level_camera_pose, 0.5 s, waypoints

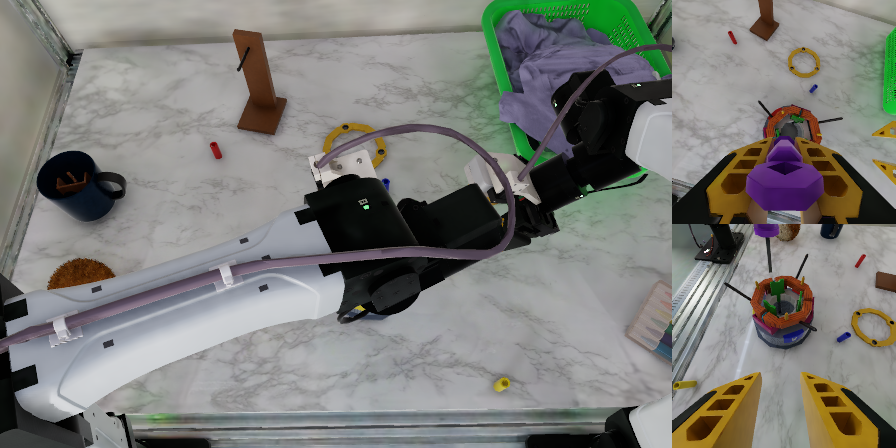R 152 570 286, -73 67 -11, -16 -1 99, 36. L -4 508 252, -15 77 63, 95 -6 29, 19. Camera 696, -4 89 45, 100 5 0
R538642321427567489484499599036 L499627313485577563595494529019

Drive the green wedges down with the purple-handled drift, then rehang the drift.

L498631313478573564595500532000
